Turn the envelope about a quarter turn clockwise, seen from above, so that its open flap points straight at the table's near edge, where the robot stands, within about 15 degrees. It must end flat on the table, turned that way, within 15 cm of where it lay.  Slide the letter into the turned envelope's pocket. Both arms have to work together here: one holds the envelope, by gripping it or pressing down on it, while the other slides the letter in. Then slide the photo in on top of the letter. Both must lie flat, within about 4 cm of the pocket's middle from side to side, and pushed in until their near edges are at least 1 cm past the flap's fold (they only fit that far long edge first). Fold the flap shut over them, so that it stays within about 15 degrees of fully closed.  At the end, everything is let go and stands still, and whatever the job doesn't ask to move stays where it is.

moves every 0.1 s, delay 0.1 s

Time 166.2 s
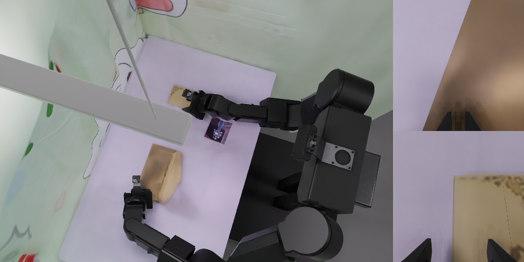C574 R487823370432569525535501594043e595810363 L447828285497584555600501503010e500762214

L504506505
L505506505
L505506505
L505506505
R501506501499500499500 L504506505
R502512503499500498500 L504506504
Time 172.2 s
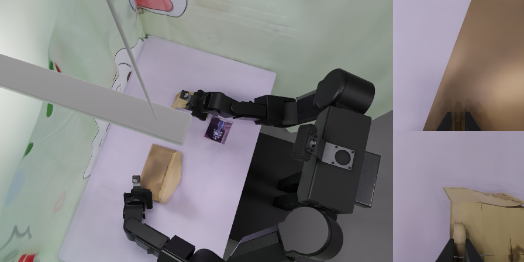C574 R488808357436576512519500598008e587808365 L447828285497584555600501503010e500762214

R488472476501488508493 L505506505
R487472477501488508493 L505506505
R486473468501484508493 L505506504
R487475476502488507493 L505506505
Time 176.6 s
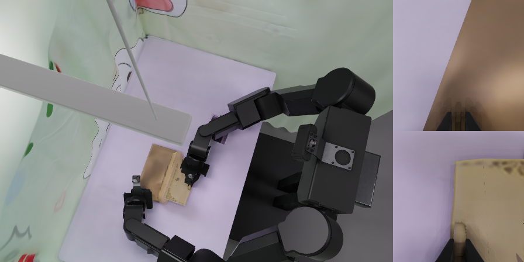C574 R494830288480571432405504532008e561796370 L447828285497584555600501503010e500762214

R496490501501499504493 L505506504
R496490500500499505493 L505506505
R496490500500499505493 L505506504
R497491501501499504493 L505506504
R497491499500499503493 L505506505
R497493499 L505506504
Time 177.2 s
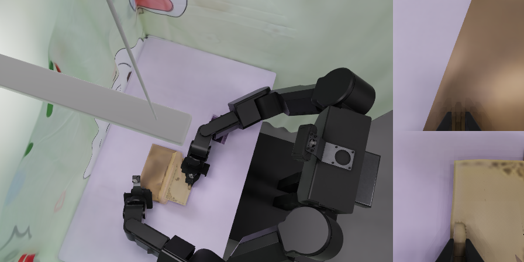C574 R494829288479570432405502531008e561796371 L447828285497584555600501503010e500762214

R497496500 L505506504
R497496501 L505506504
R498497501 L505506505
L505506504
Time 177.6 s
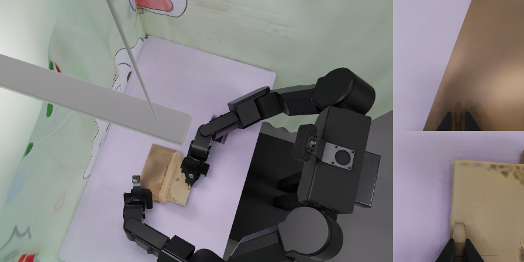C574 R494828288479570432405501531008e561796371 L447828285497584555600501503010e500762214

L505506504
L505506504
R497500501 L505506504
R494500502 L505506504
R488501504 L505506504
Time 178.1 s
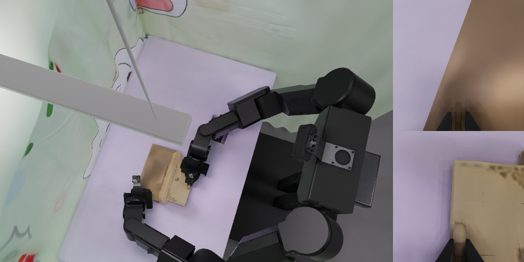C574 R493827288478570432405500531008e560795371 L447828285497584555600501503010e500762214

R484503506 L505506504
R481506507 L505506504
R479507507 L505506504
R478506506 L505506504
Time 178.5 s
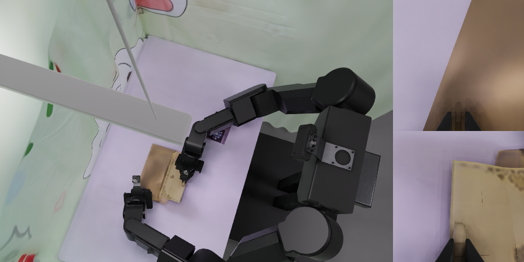C574 R485827292477570432405499531008e555791372 L447828285497584555600501503010e500762214

R478504504 L505506504
R481506502 L505506504
R483508502 L505506504
R489508500 L505506504
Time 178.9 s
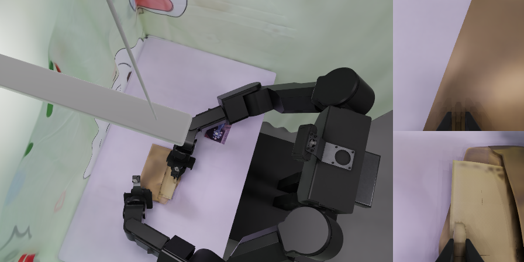C574 R478828294477570432405499531008e550788372 L447828285497584555600501503010e500762214

R493508499 L505506504
R500507496500500498515 L505506504
R504507494500500498515 L505506505
R505503494501500500514 L505506504
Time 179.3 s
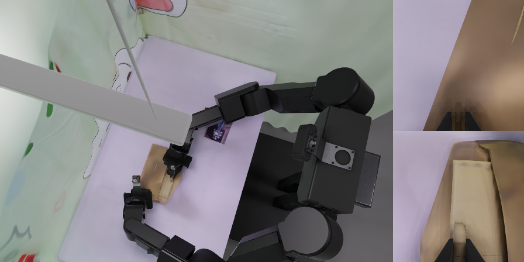C574 R476829295477570433405499532020e548786371 L447828285497584555600501503010e500762214

R504499494 L505506504
R503493495502500504507 L505506504
R502491496503501506507 L505506504
R502491496506503509521 L505506504
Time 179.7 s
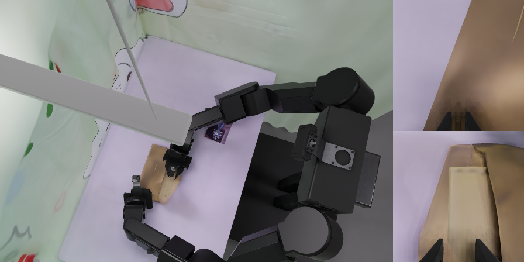C574 R475825294472572436406492532028e549787372 L447828285497584555600501503010e500762214

R500496501508505510518 L505506504
R501498500509505510532 L505506504
R499498499510505510524 L505506504
R499498497509505510531 L505506504
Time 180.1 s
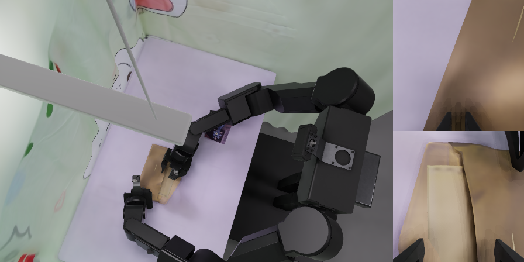C574 R472823297455574451412472538066e551789372 L447828285497584555600501503010e500762214

R499500498508505509520 L505506504
R504503495503502504511 L505506504
R506506493501500501506 L505506504
R504509495501501501505 L505506504
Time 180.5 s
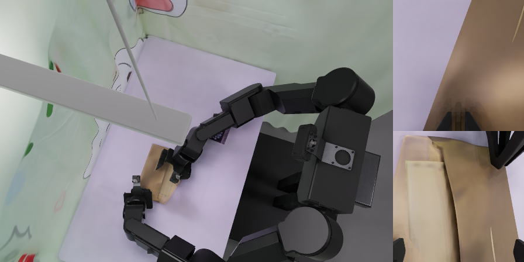C574 R470822298445573460418460540087e553790371 L447828285497584555600501503010e500762214

R505511495 L505506504
R507513494 L505506504
R505512495 L505506504
R504512496 L505506504
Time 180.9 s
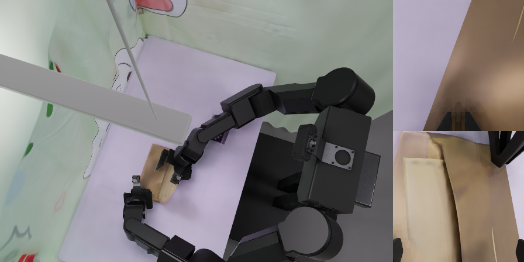C574 R470824298443572461419458540089e553790371 L447828285497584555600501503010e500762214

R504511497 L505506504
R505511498500500497500 L505506504
R505511498500500497500 L505506504
R504511498500500497500 L505506504
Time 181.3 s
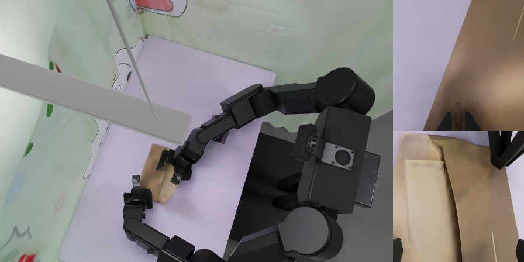C574 R470824298443572461419458540089e553791371 L447828285497584555600501503010e500762214

R504509498 L505506504
R502505499 L505506504
R501502499 L505506504
R501502499 L505506504
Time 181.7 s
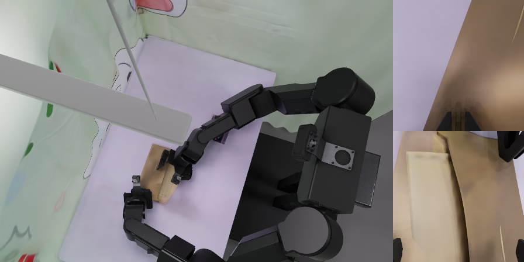C574 R471826298444574461418459540089e553791370 L447828285497584555600501503010e500762214

R501502499 L505506504
L505506504
L505506504
L505506504
L505506504
L505506504
R499501499 L505506504
R498500500 L505506504
R492500502 L505506504
R487500504 L505506504
R482500506 L505506504
R481501509 L505506504
R480501512 L505506504
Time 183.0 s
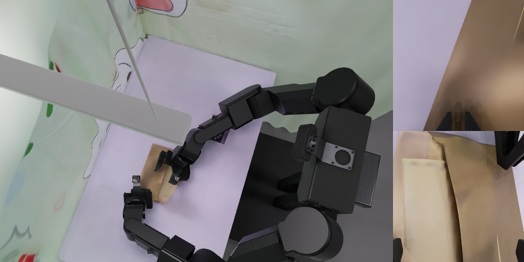C574 R468826297446573458417460539089e551789369 L447828285497584555600501503010e500762214

R480502514502503500500 L505506504
R484502515502503500500 L505506504
R486501513502502499500 L505506504
R487500513 L505506504
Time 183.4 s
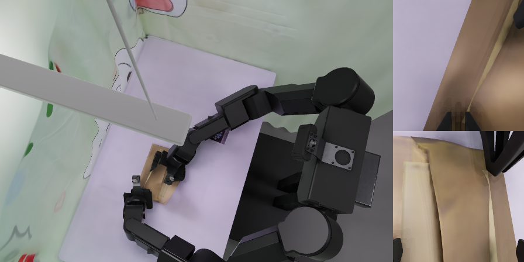C574 R464826297446573458416461538089e548787368 L447828285497584555600501503010e500762214

R486500514502503500500 L505506504
R487500514502503500500 L505506504
R486500514 L505506504
R487500514 L505506504
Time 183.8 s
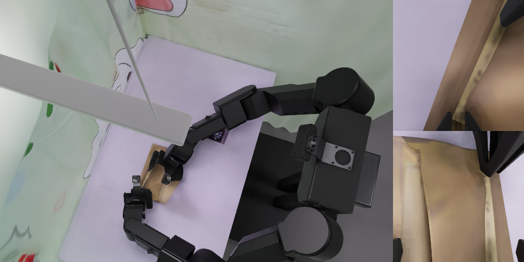C574 R461826297446573458416461539089e546786368 L447828285497584555600501503010e500762214

R489500514 L505506504
R490500514 L505506504
R490500514 L505506504
R491500514e495492507 L505506504
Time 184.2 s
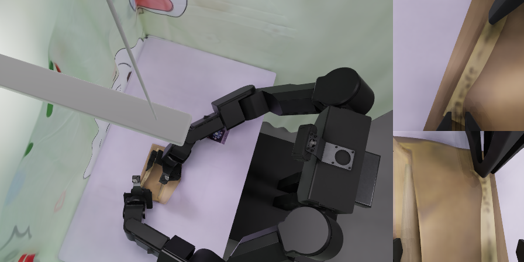C574 R460826297446573458416461539089e545784367 L447828285497584555600501503010e500762214

R493500513 L505506504
R494501514 L505506504
R494500514 L505506504
R494500514 L505506504
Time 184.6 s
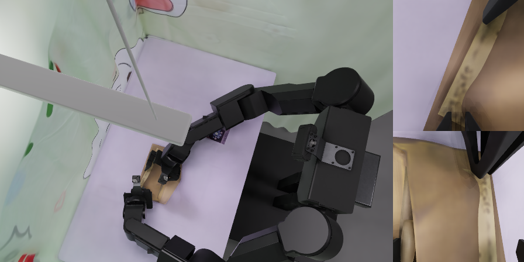C574 R459826297446573458417461539089e544783368 L447828285497584555600501503010e500762214

R495500514 L505506504
R497501512 L505506504
R499501506 L505506504
R499500503 L505506504
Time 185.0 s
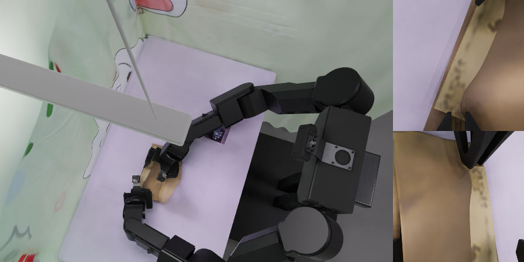C574 R458826300445574460417460540089e543783369 L447828286497584555600501503010e500762214

L505506504
L505506504
L505506504
L505506504
L505506504
L505506504
L505506504
L505506504
L505506504
R503500499 L505506504
R506500498 L505506504
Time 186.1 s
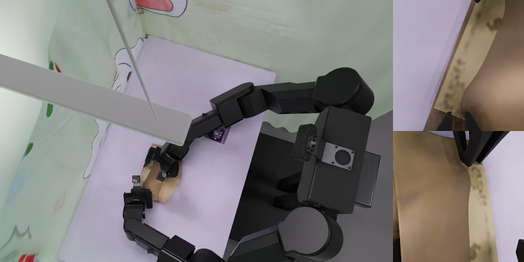C574 R458826301445574461417460540089e544783369 L447828286497584555600501503010e500762214

R513498495 L505506503
R519498491 L505506502
R525498484497497501500 L505506501
R528498479497496501500 L505506501
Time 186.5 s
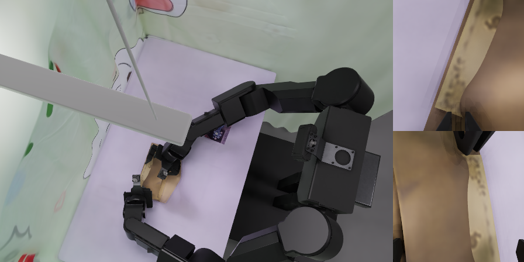C574 R460826304443574465419458542089e546785371 L447828286497583555600501503010e500762215

R531498476496496500500 L505506501
R531498474496496500500 L505506501
R530496474494496499500 L505506501
R529492475492495497500 L505506501
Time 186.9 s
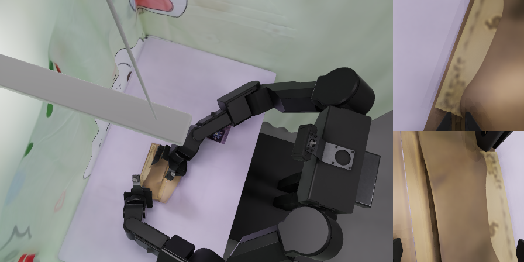C574 R469826302445575463418460542089e552788373 L447828286497583555600501503010e500762215

R525483480487495494489 L505506501
R520473486484496494489 L505506501
R513469496485503497486 L505506501
R511468499487508500493 L505506501
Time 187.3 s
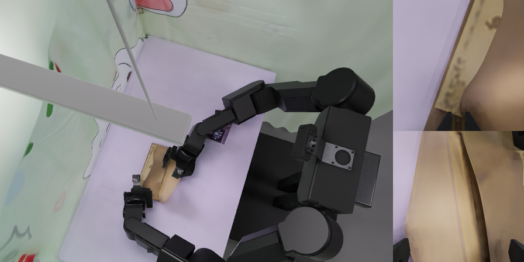C574 R476824303454576454415476546074e558792375 L447828286497583555600501503010e500762215

R517477498489512501489 L505506501
R520481498490514501493 L505506501
R520480500490514502489 L505506501
R517477502490515503493 L505506501
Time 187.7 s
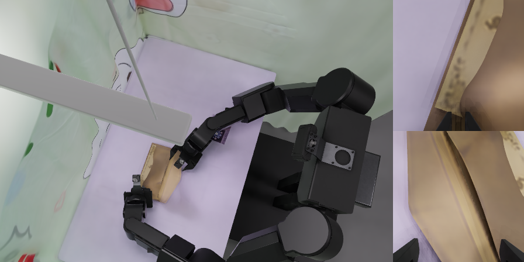C574 R482823308447574459427485566060e569798376 L447828286497583555600501503010e500762215

R515477504491516503489 L505506501
R516478504491516503493 L505506501
R516478505492516503490 L505506501
R516478505492516502494 L505506501
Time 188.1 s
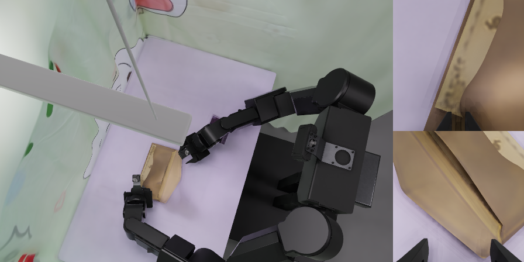C574 R488822316440574470447491584045e581804373 L447828286497583555600501503010e500762215

R515476504491516503490 L505506501
R514476504491516504493 L505506501
R520478505492514504493 L505506501
R525478506493512504500 L505506501
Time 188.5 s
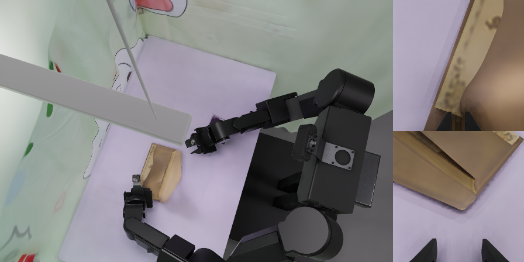C574 R495822324436575481468497595033e592808370 L447828286497583555600501503010e500762215

R519478501494508505500 L505506501
R520479503496506506500 L505506501
R524480510497507506500 L505506501
R532484514497507505500 L505506501
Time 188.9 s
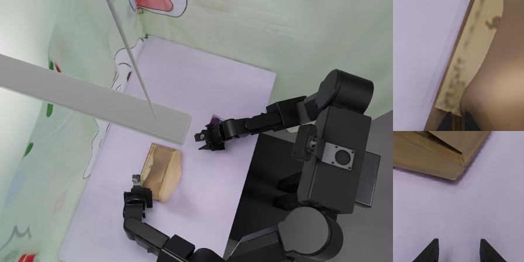C574 R505820329434574486479499598032e603809368 L447828286497583555600501503010e500762215

R520485506497504505500 L505506501
R517482506498505505500 L505506501
R521480511498507506500 L505506501
R531482514497507505500 L505506501
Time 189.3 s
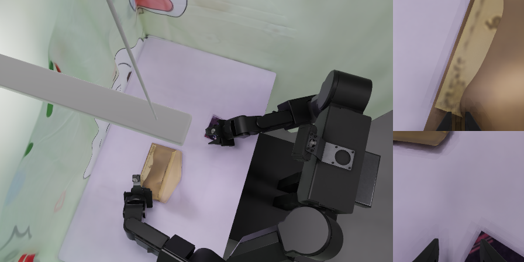C574 R514820334433574492487499599032e614809369 L447828286497583555600501503010e500762215

R522486508498504504500 L505506501
R515482507498505506500 L505506501
R514480508498506507500e524497492 L505506501
R520483508498505505500 L505506501
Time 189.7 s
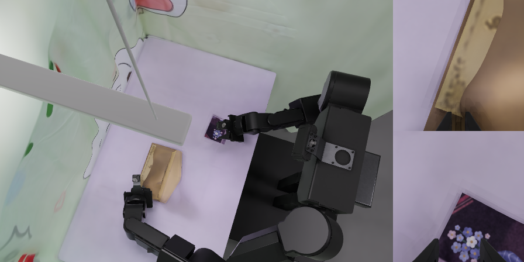C574 R523821340432574496493499600032e625807370 L447828286497583555600501503010e500762215

R517486506498504504500 L505506501
R510483506498504505500 L505506501
R505482503498503505500 L505506501
R505484501498502505500 L505506501
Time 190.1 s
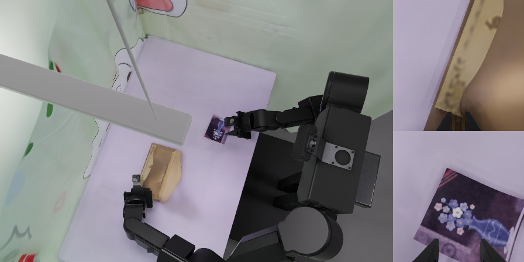C574 R530822343433575498497499600032e633805370 L447828286497583555600501503010e500762215

R504483502498502506500 L505506501
R505485502498503505500 L505506501
R505485501498503504500 L505506501
R504484500498502505500 L505506501
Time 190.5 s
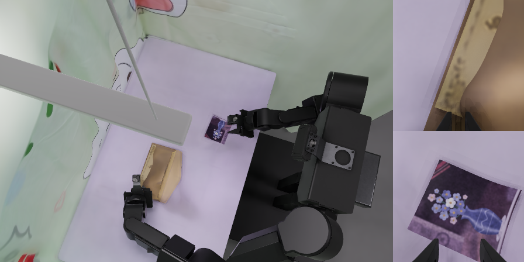C574 R532822344433574500499499600032e636804370 L447828286497583555600501503010e500762215

R504483501499502505500 L505506501
R502484500499502504500 L505506501
R499484498498502505500 L505506501
R497483498498501506500 L505506501
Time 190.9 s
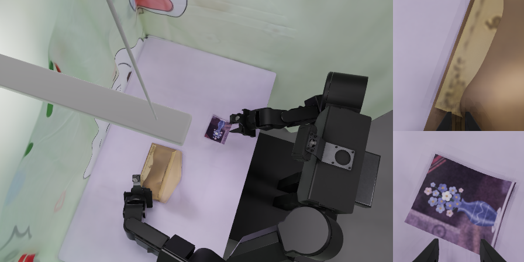C574 R534821345433574501500499600032e638803370 L447828286497583555600501503010e500762215

R498484497498501505500 L505506501
R498484497498501504500 L505506501
R497484497498501505500 L505506501
R497488497498501504500 L505506501
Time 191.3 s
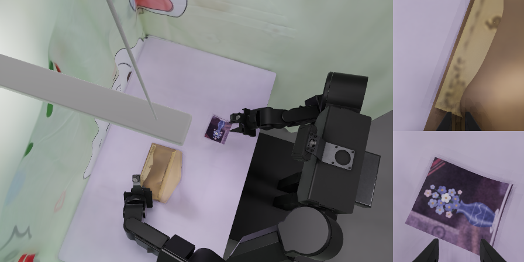C574 R533819345431572501501499600032e638803370 L447828286497583555600501503010e500762215

R500495498 L505506501
R499497498 L505506501
R499498498 L505506501
R499499499 L505506501
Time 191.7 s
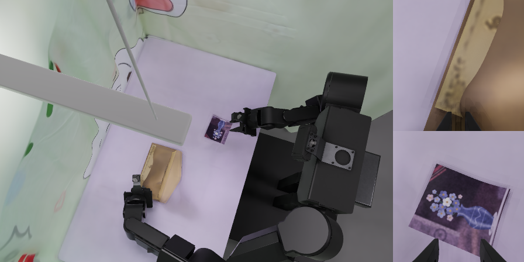C574 R533818345430572501501500600032e638803370 L447828286497583555600501503010e500762215

L505506501
L505506501
L505506501
R497504501 L505506501
R494508503 L505506501
R490517507 L505506501
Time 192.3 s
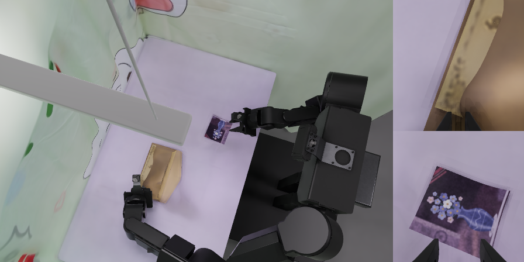C574 R533817345429570501502501600032e638803369 L447828286497583555600501503010e500762215

R489525508 L505506501
R491522509 L505506501
R494518507 L505506501
R496518505 L505506501
